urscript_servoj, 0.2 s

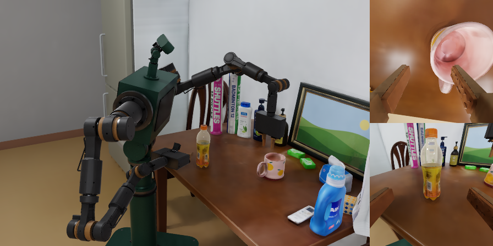R joints 107 -61 9 133 -26 -26 -145, 218 -34 136, 34 93 -11, 94 -34 -1, 72. L joints -37 95 47 -50 37 -77 91, 583 120 143, -1 1 -100, 80 -59 -2, 40. Base. Head 25 50. Camera 602 -1615 870, -22 91 -34, 97 23 0
servoj([1.8596, -1.0592, 0.1518, 2.3295, -0.4544, -0.4489, -2.5286]) # right
rq_move(0) # right
servoj([-0.6491, 1.6497, 0.8255, -0.8728, 0.6501, -1.3377, 1.5811]) # left
rq_move(113) # left
set_base([0.000, 0.000, 0.0000])
set_head([0.4408, 0.8717])

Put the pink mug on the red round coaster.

servoj([-0.6785, 1.6496, 0.8177, -0.8523, 0.6360, -1.3792, 1.5904]) # left
rq_move(112) # left
set_head([0.4385, 0.8700])
